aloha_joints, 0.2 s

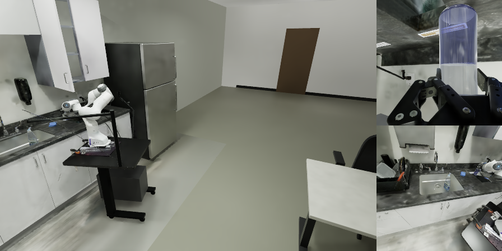R joints 66 -65 -96 -134 -147 120 101, 546 -395 153, 58 -69 -44, 77 64 -1, 62. Camera -1179 1818 972, 10 -91 -39, -99 -11 0
[1.154, -1.133, -1.680, -2.347, -2.568, 2.091, 1.756, 0.71]

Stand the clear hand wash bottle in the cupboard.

[1.151, -1.137, -1.680, -2.343, -2.567, 2.097, 1.753, 0.26]
